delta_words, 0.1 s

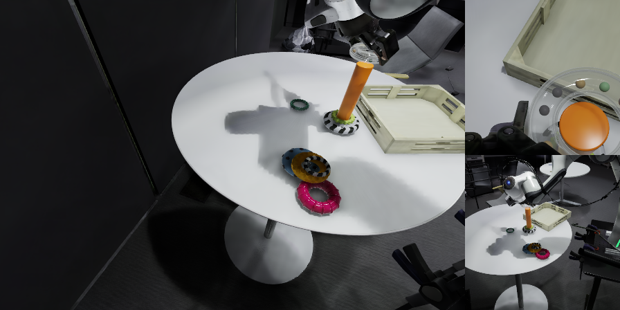R 335 222 551, 63 71 31, 42 2 -91, 84. Camera 439, 1 72 69, 100 -1 0

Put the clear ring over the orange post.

R left 4 down 2 near 1 tipnear 1 tipright 1 close 40
